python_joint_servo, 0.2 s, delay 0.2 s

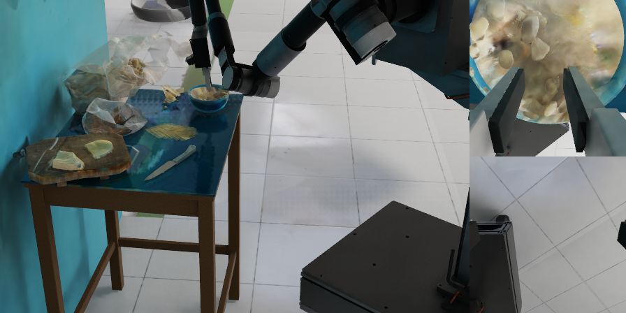R joints 119 -75 -85 -105 15 135 -1, 454 -411 32, -2 0 -100, -1 -100 0, 82. L joints -133 -94 122 -78 -29 117 -80, 646 220 82, -9 -8 -99, 64 -77 1, 22. Torso joints 475. Base. Head 32 43. Camera -716 1650 895, 58 -66 -47, -75 -66 0
right.servo_j([2.071, -1.304, -1.480, -1.826, 0.258, 2.360, -0.020])
right.gripper.move(0.082)
left.servo_j([-2.329, -1.647, 2.135, -1.358, -0.500, 2.044, -1.399])
left.gripper.move(0.022)
torso.move(0.475)
base.move(0.000, 0.000, 0.000)
head.move(0.550, 0.750)

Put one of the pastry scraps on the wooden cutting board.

left.servo_j([-2.311, -1.643, 2.139, -1.336, -0.497, 2.019, -1.391])
left.gripper.move(0.021)
